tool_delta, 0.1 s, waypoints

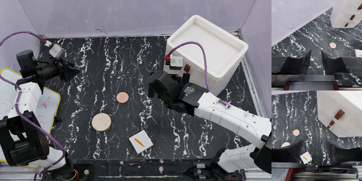R 94 745 456, 1 59 81, 100 6 -5, 90. L -281 749 567, 71 27 65, 68 -2 -74, 40. Camera 950, -3 86 51, 100 3 0

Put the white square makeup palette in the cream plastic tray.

R435484494495486495501 L500501500500500500501
